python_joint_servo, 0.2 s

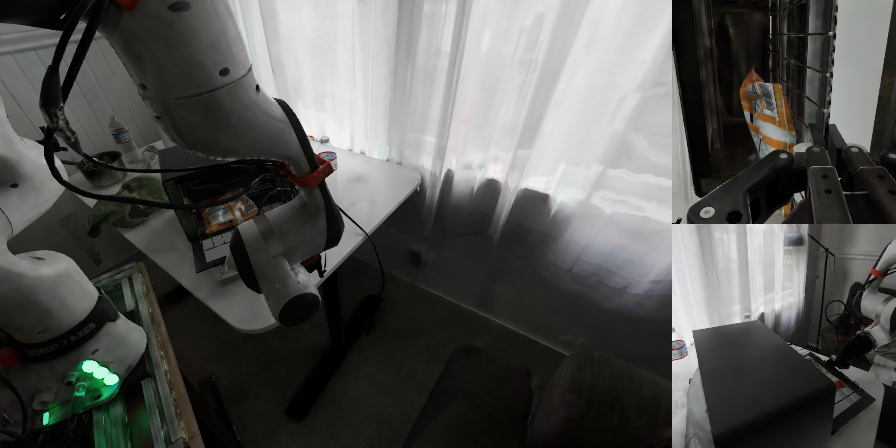R joints -39 28 14 -148 70 109 97, 348 99 89, 15 96 -24, -3 -24 -97, 8. Camera 197 -503 565, 42 65 -63, 81 -59 -7
arm.servo_j([-0.681, 0.492, 0.243, -2.576, 1.218, 1.901, 1.686])
arm.gripper.move(0.008)

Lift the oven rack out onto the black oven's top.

arm.servo_j([-0.716, 0.533, 0.212, -2.540, 1.141, 1.814, 1.692])
arm.gripper.move(0.000)
